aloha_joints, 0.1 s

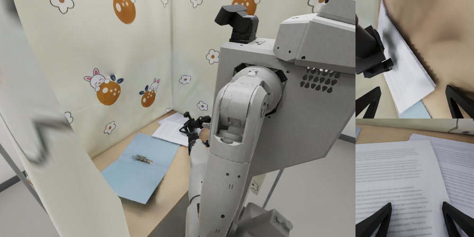R joints 23 -6 1 109 -3 -28 4, 482 -210 26, 84 11 -54, 12 -99 -1, 71. L joints -7 30 -53 -115 -78 9 32, 329 -90 45, 55 -59 -59, -40 43 -81, 89. Camera -117 661 830, 49 -66 -56, -80 -60 0
[-0.127, 0.518, -0.917, -2.011, -1.362, 0.162, 0.566, 0.99, 0.402, -0.109, 0.024, 1.902, -0.058, -0.493, 0.069, 0.78]

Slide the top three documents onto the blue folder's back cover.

[-0.121, 0.512, -0.919, -2.013, -1.372, 0.165, 0.588, 0.99, 0.402, -0.109, 0.024, 1.902, -0.058, -0.493, 0.069, 0.80]
